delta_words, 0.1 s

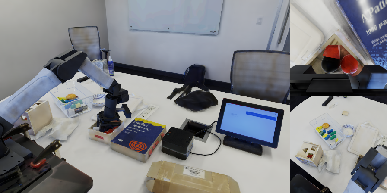R -236 571 769, -19 98 0, 37 7 -93, 51. Camera 615, 0 44 90, 100 0 0

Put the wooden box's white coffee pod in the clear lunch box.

R left 4 down 8 away 2 ccw 1 open 1
